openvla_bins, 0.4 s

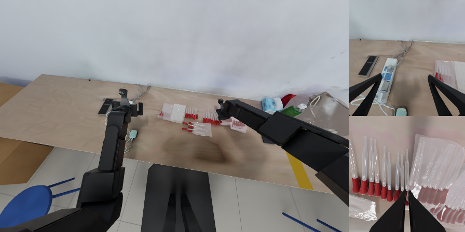R 328 21 698, 2 50 87, 99 -11 4, 5. L -243 -67 555, -8 -46 88, 99 4 12, 99. Base. Camera 643, -1 -50 -87

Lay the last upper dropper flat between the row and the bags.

130 129 124 121 130 129 6 128 128 128 128 128 128 252 128 128 128
